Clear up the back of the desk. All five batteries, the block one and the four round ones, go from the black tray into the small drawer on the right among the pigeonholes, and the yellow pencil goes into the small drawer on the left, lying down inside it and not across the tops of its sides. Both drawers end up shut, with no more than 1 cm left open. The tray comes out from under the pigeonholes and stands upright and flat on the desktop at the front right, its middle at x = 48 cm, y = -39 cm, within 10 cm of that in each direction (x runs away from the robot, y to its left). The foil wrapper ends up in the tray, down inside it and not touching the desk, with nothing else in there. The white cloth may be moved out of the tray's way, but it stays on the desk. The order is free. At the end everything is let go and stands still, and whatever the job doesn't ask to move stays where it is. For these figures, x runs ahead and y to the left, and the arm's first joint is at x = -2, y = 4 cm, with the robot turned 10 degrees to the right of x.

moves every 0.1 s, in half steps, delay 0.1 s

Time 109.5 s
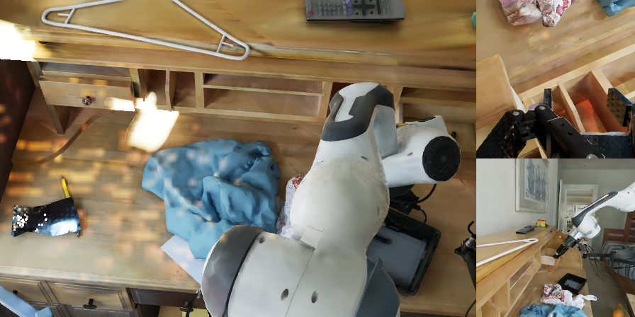C556 R563778441486578561409465524057e515674316

R515564431472502492500
R516572439472502492500
R525580456475506490500
R534586472477508488500
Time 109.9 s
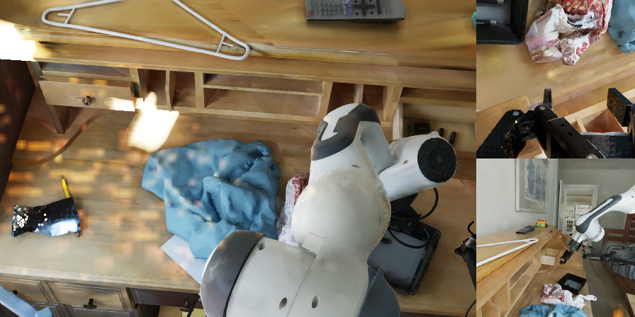C556 R563788430488587548408472528057e515674315

R543594487479512487500
R536574498487510489500
R546572499487512487500
R556570498485512485500
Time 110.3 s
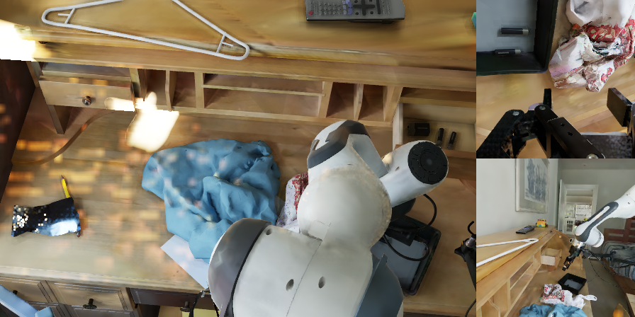C556 R567799425493592539409478535057e517675320

R565572494483514481500
R554556502489510485500
R554558506489510485500
R556558506491510487500
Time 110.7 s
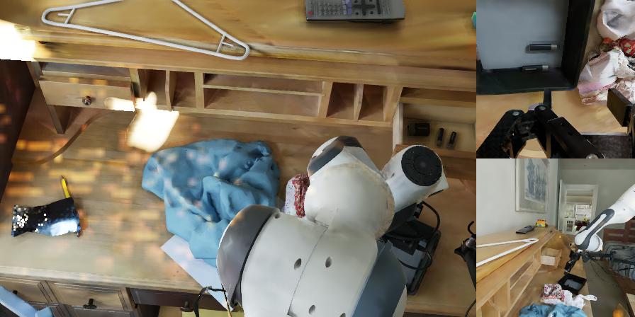C556 R573809421501595531410487541057e519678325

R560560506491510487500
R556556508491508487500
R545554515495506490500
R535548522497504492500
